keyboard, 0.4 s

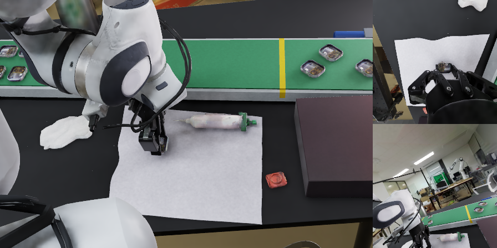R -137 724 568, -2 100 -3, 12 3 99, 46. Camera 748, -8 76 64, 99 11 0

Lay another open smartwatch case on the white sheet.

> a1 x40
